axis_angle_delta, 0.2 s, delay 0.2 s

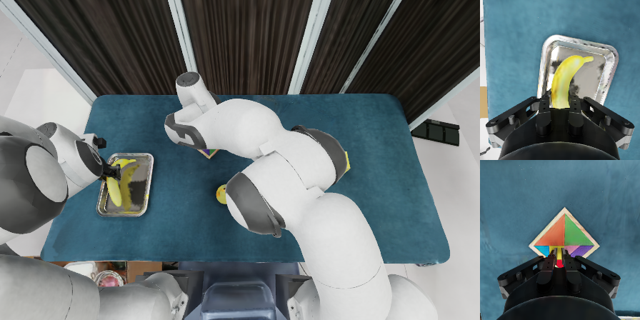R 586 160 28, 0 0 -100, -99 -12 0, 10. L 379 482 58, 0 0 -100, 21 -98 0, 31. Camera 104 -11 869, 41 2 -91, 4 -100 -1

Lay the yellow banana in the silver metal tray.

right position: 0.0 0.1 -0.4; rotation: 0.93 -0.20 0.31 0.1; gripper: 1.1
left position: 0.1 0.3 -2.0; rotation: 0.71 0.69 -0.13 0.5; gripper: 0.5
